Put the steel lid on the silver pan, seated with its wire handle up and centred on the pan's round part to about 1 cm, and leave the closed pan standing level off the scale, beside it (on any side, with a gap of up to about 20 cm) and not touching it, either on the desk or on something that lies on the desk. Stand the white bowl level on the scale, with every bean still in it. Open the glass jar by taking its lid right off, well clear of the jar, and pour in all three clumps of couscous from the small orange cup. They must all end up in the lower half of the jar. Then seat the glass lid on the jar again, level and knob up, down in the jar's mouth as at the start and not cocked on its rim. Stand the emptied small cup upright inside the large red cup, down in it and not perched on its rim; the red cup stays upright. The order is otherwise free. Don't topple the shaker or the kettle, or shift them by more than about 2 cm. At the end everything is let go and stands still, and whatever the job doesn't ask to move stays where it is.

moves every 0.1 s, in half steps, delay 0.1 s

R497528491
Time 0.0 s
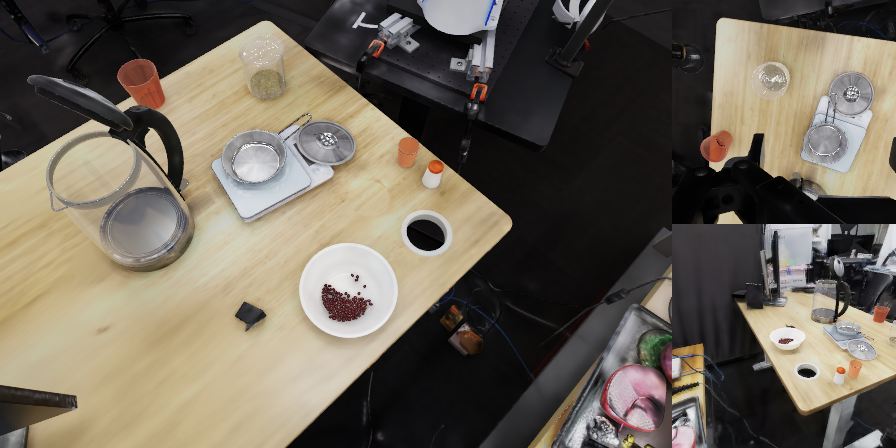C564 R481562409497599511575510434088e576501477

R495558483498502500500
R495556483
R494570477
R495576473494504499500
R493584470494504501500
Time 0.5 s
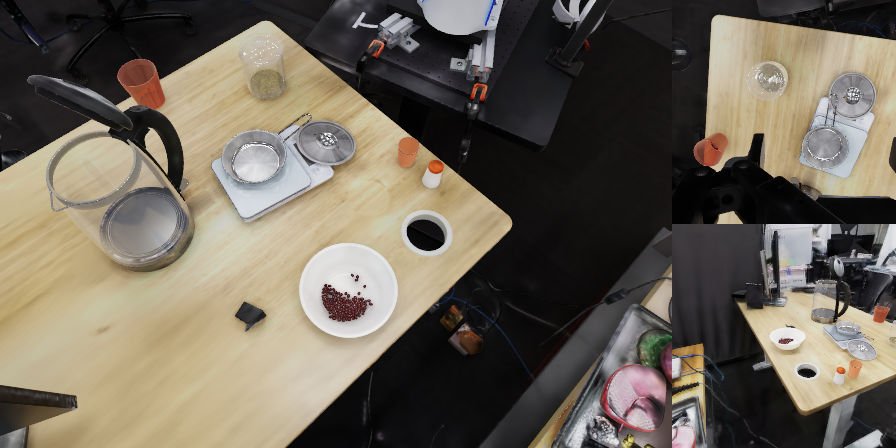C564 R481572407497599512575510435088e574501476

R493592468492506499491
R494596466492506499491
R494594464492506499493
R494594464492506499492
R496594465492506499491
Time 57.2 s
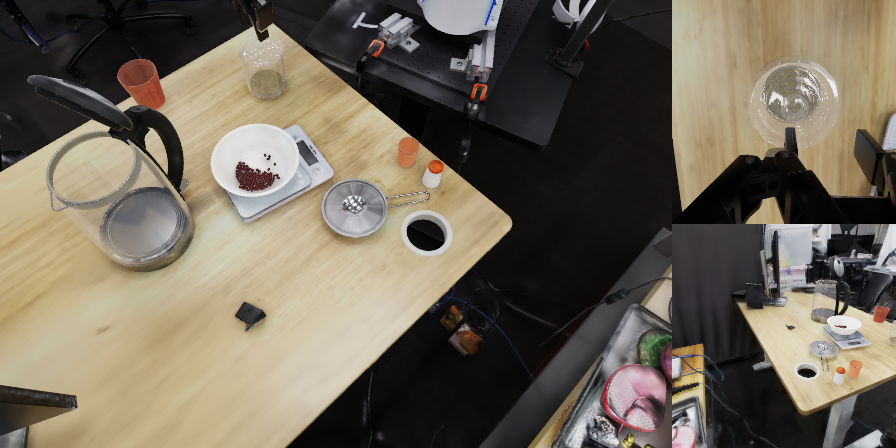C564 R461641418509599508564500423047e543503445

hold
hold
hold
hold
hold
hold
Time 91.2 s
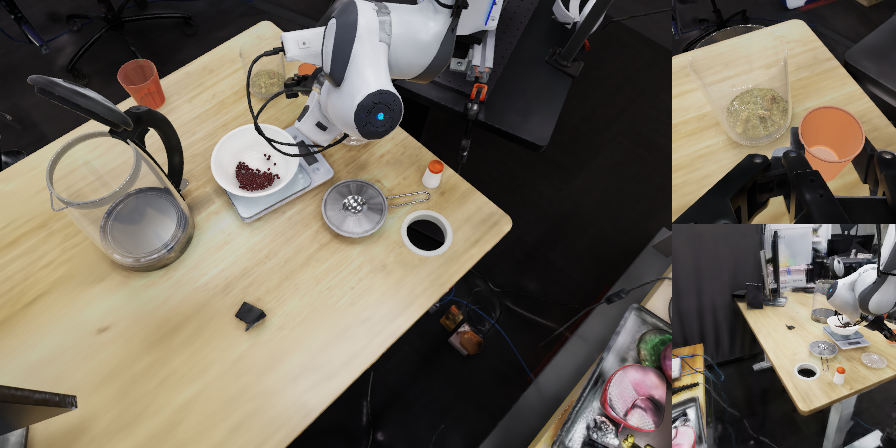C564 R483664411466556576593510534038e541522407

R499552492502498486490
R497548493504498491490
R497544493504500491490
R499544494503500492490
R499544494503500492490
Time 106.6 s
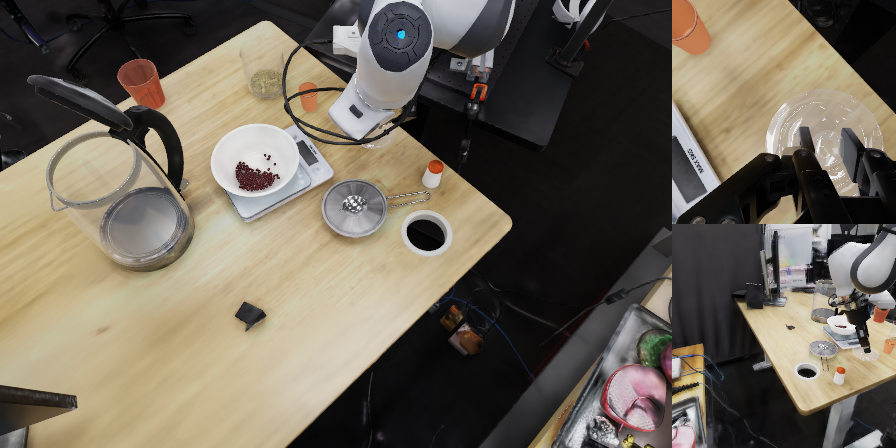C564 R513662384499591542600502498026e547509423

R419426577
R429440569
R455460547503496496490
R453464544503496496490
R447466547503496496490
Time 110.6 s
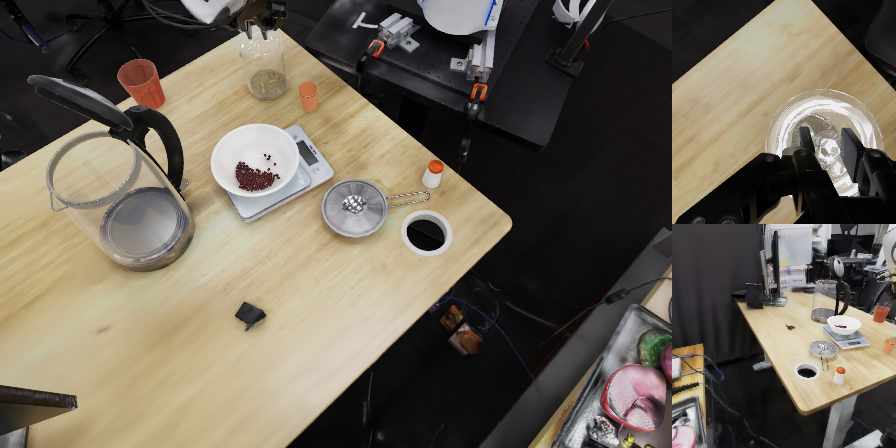C564 R460649425500590543600500500026e536507437

R504496499
R504496501
R504496501
R500500500
R496502501
R498506500
R498510500
R500514498
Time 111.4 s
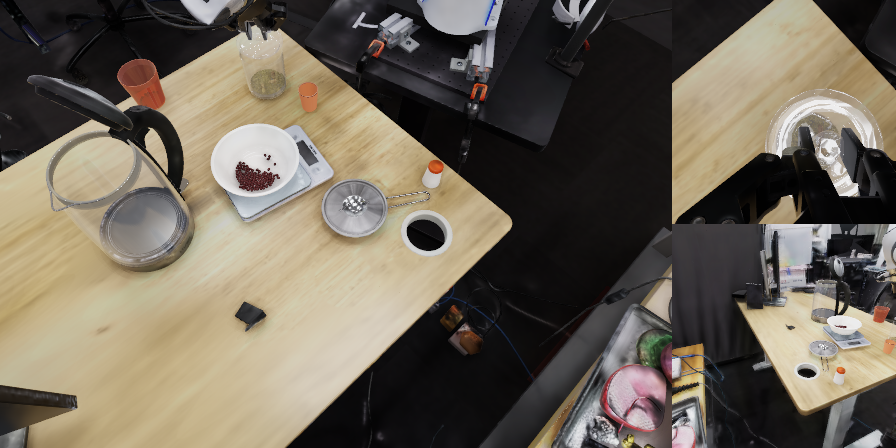C564 R459649425500590543600500500026e535507437

R500516498
R500520498
R500520500
R502522500
R502524500
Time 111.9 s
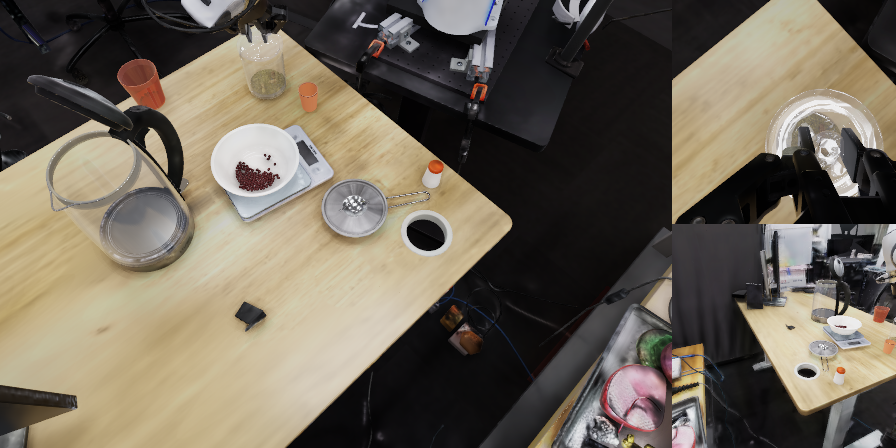C564 R459651425500591542600500500026e535508437

R502520500
R502516500
R502512500
R502508498
R502506498
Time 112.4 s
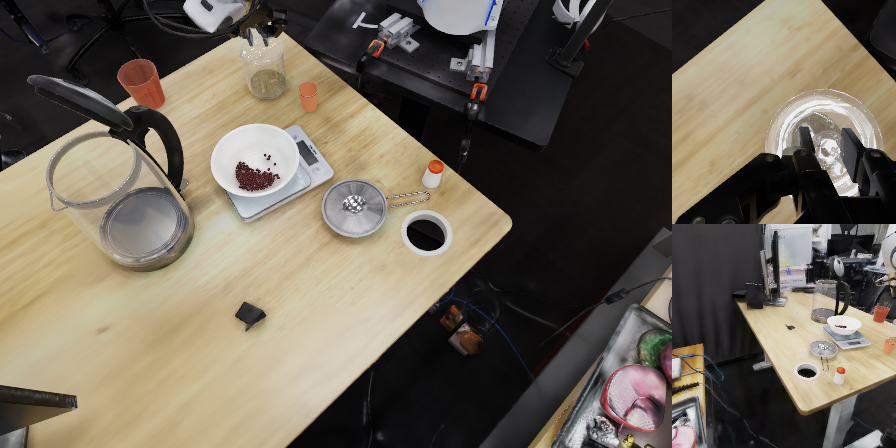C564 R460653425500590543600500501026e533509435

R502504498
hold
hold
hold
hold
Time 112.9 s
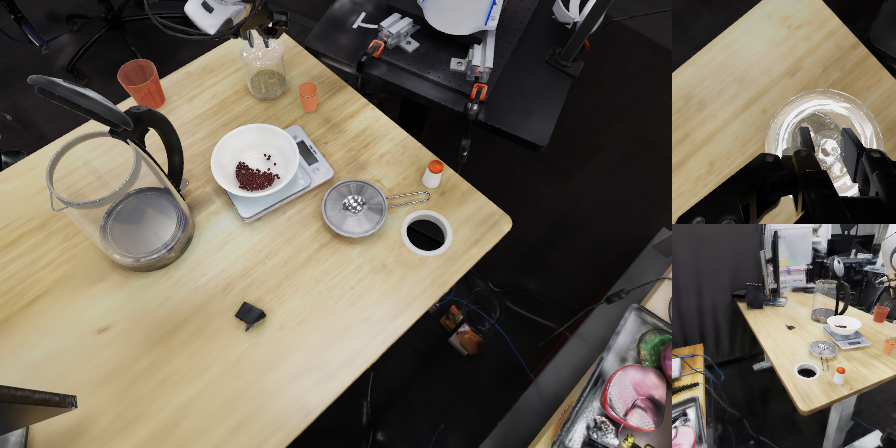C564 R460654425500590543600500500026e533509435

hold
R500500500500500500520
R500500500500500498520
R500500500500500498520
R500500500500500498512
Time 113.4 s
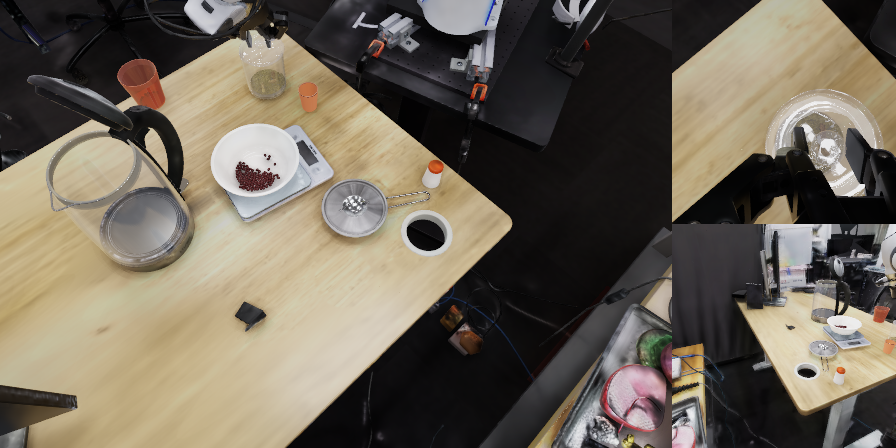C564 R460654425500590543600500500043e533509435

hold
hold
hold
hold
hold
hold
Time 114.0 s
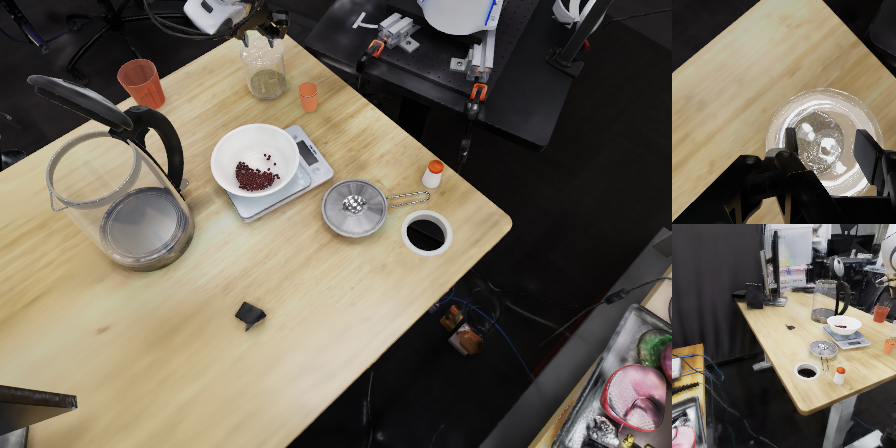C564 R460654425500591542600500499046e533509435

hold
hold
R502474502
R502452500
R507412495
R514378488
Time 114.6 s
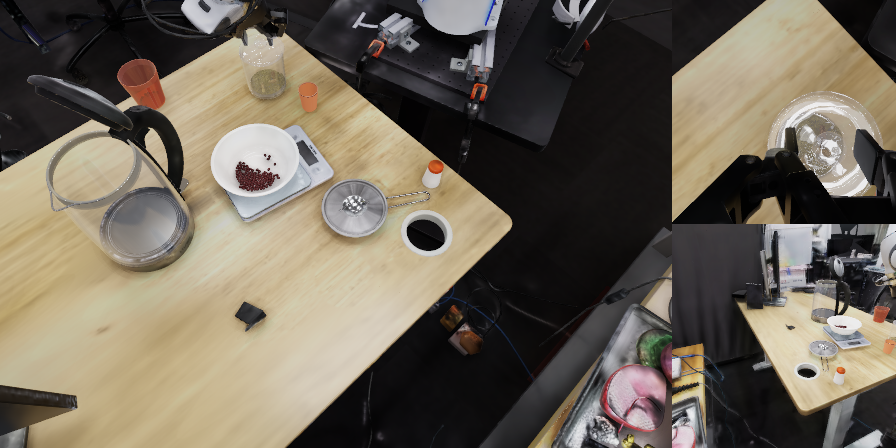C564 R459651425501590544600499499046e535508436

R538402468484496497492
R562438450473490493492
R564474459475490493494
R569516466473488491494
R565546465469486492494
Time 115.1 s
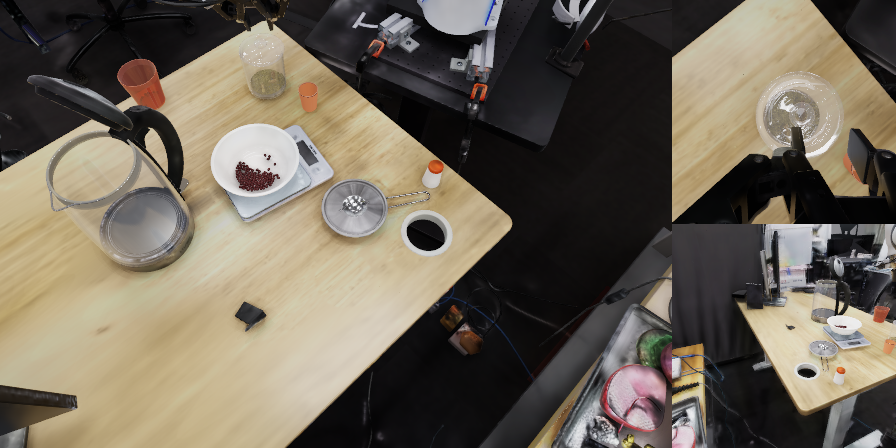C564 R464639418504593535600495503037e542504442

R555552467471488493495
R550558470470488495495
R542556471470488495495
R535556474472488495500
R528548481478490496500
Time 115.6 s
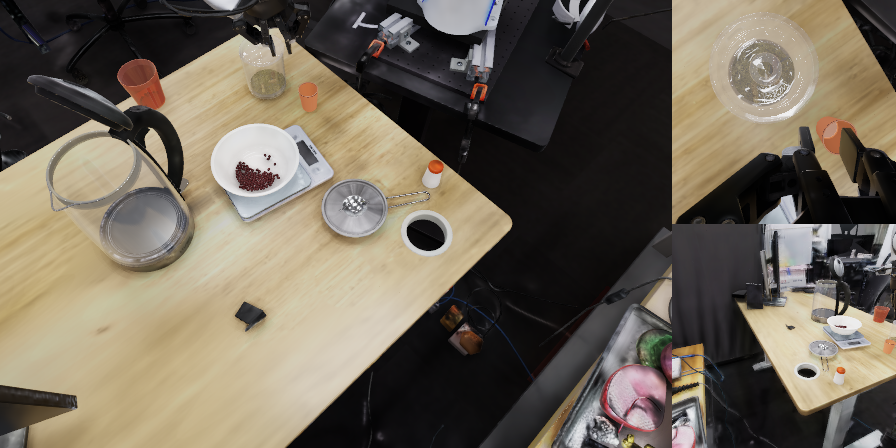C564 R474650411509598517599489512026e542503442

R521542487482492499500
R516536491484494499500
R513532494486494501500
R511526496487496502500
R511524498489496502500
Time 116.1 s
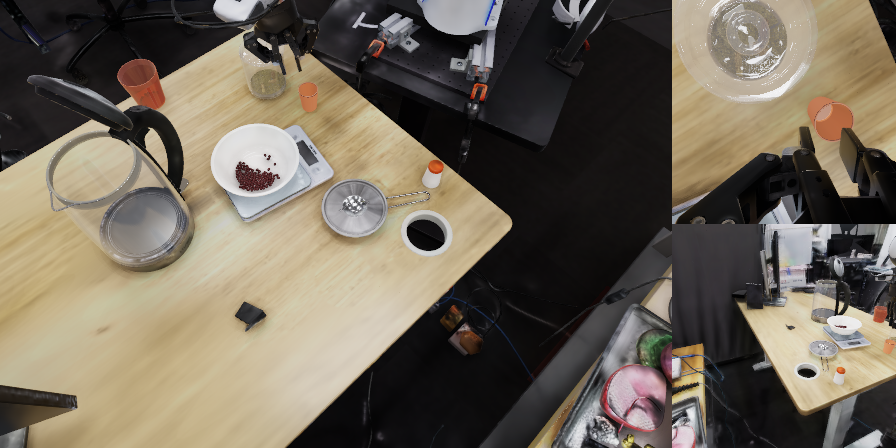C564 R477655408512599509598486517026e540505440

R510522500489496502500
R508520499489496502500
R508520501491498503500
R506514503493498503500
R503510505
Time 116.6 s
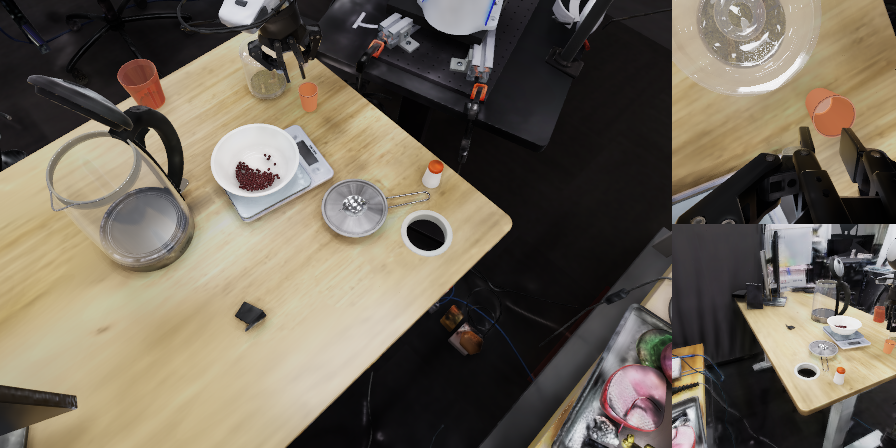C564 R478659406514599504597485520026e538506439

R501506506
R501504508
R501504508
R501504508
R503502507
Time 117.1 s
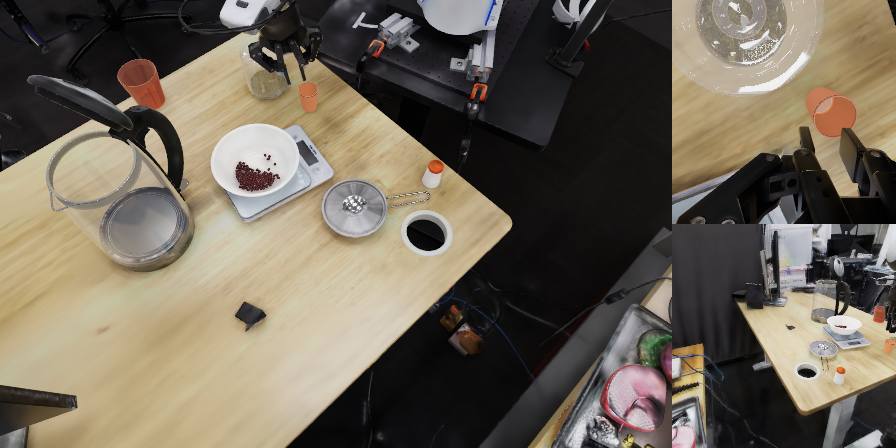C564 R478660406514599503597486520026e538506439

R503500505
hold
R502496500
R500494500
R500494500
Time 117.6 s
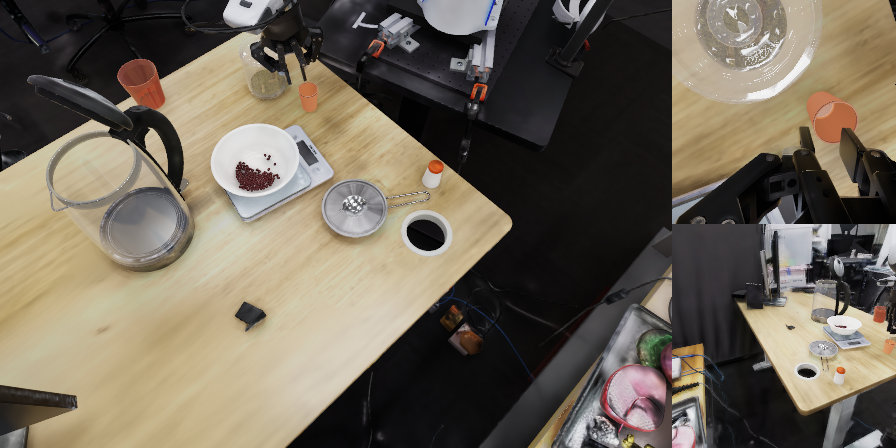C564 R478660407512599503597488520026e538506439

R500494500
R500494500
R502496500
hold
hold
hold
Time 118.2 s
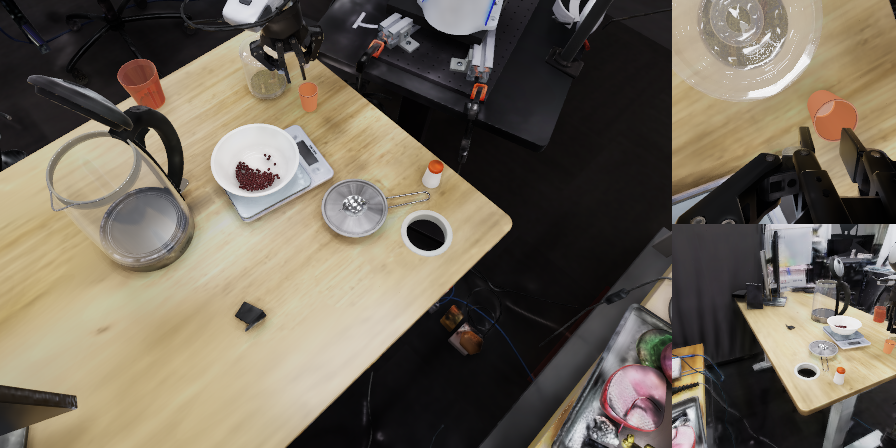C564 R478660407512599502597488520026e538506439

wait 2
R502518500
R504532501
R504542501
R500542500
R496544499
R494540499
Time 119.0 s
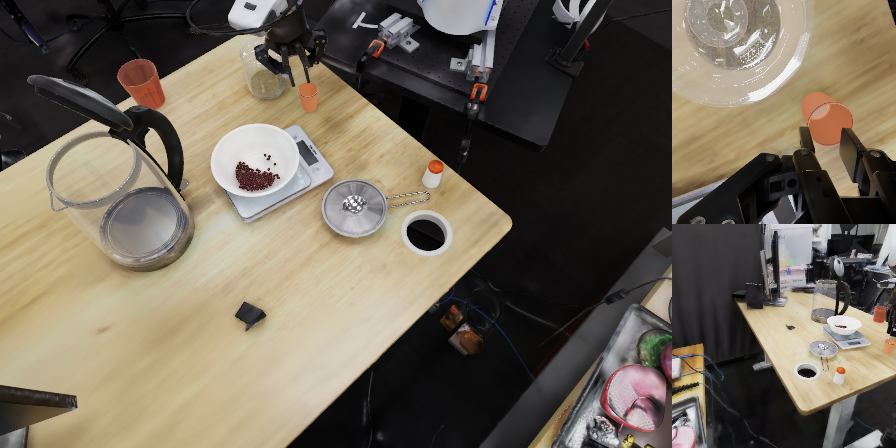C564 R480663407513599502597487520026e537506438

R492538499
R492538499
R492536499
R492536499
R490532498
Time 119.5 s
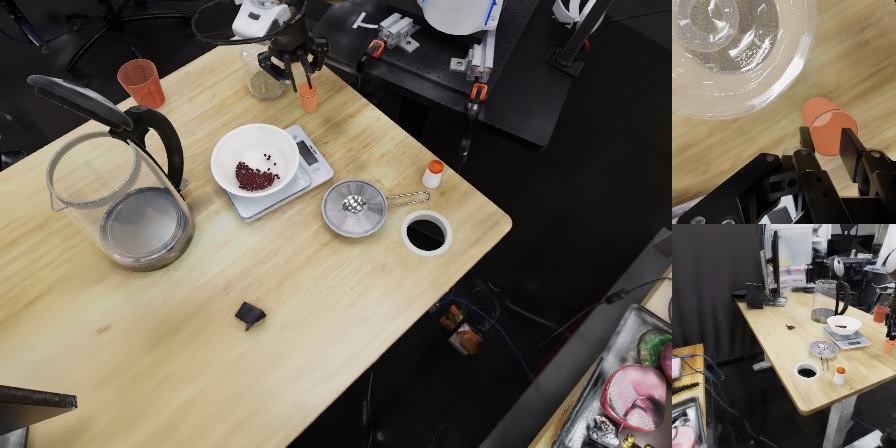C564 R481667408513599502597487520026e534508436

R490528498
R489522496
R489518496
R489516496
R489516496
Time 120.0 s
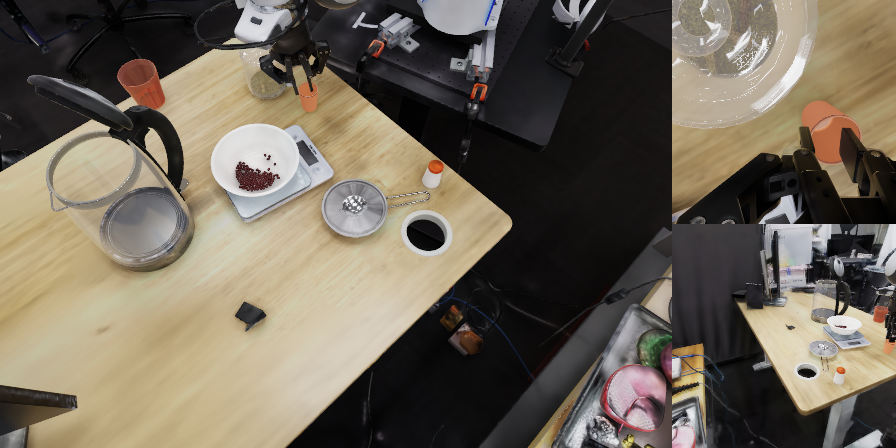C564 R481669408513599502597487520026e533509435

R489516496
R489514496
R491512496
R492506497
R494502497
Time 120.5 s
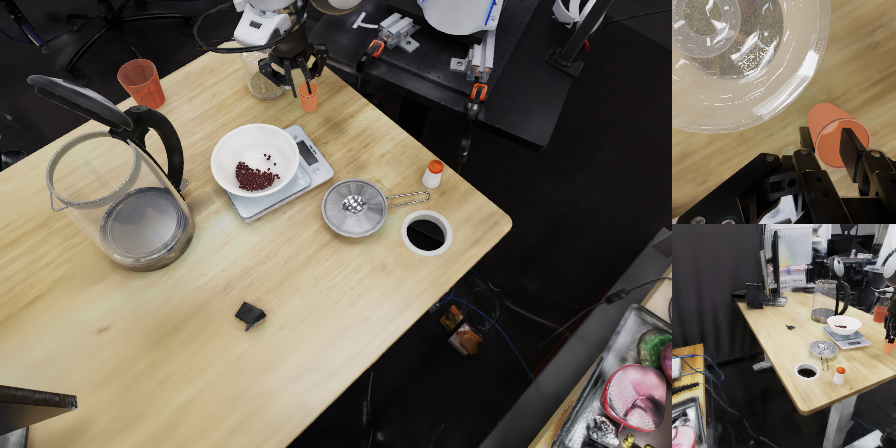C564 R480671408512599503597488520026e531510434

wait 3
R504498501
R504498501
R504498501
R504498501
R504498503
R504498503
R504498503
R504498501
R504498501
R504498501
R504498503
R502496502
R502496500
